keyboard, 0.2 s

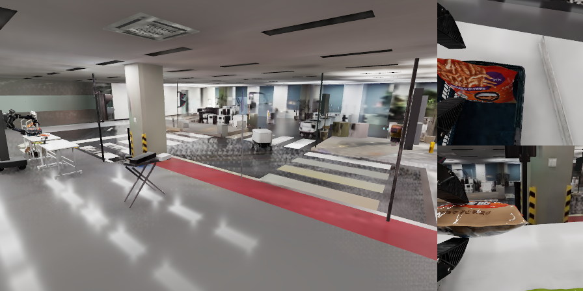R -4381 956 5458, 75 30 59, -23 96 -19, 49. L -5064 846 6232, 14 95 28, -44 31 -84, 69. Camera 1100, 0 22 98, 100 0 0

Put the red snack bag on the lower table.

R> d41 f24 s8 e11 x5 L> d1 r1
